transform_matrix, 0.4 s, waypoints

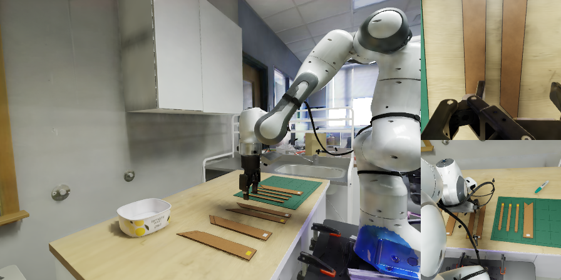R 406 66 75, 1 0 -100, -2 100 0, 75. Camera 49 797 362, 60 -80 -7, -80 -60 -4
matrix: -1.000 -0.018 0.014 0.406 -0.018 1.000 0.000 0.066 -0.014 -0.001 -1.000 0.075; gripper: 0.075

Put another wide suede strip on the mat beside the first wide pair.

matrix: -1.000 -0.021 0.000 0.408 -0.021 1.000 0.004 0.234 0.000 0.004 -1.000 0.073
